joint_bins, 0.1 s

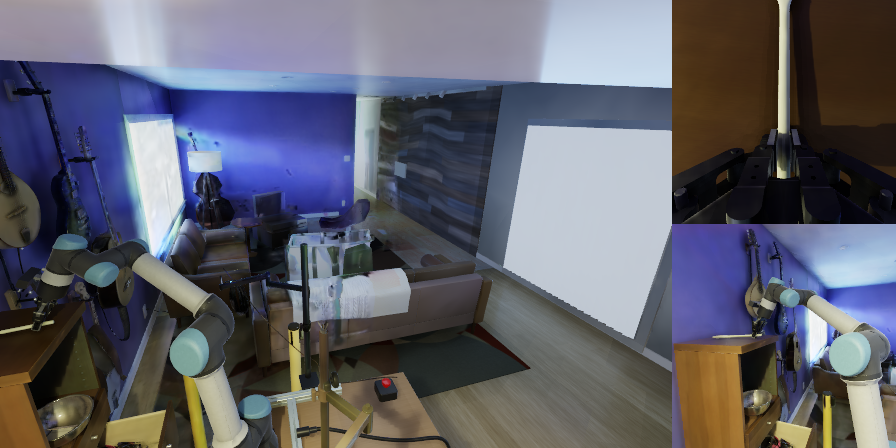R joints -211 -79 48 -82 -74 -32, 622 -130 624, 48 4 -88, 9 -100 0, 11. Camera -14 990 1245, -27 -91 -31, -96 29 0

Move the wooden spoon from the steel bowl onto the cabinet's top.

128 128 128 128 128 128 12
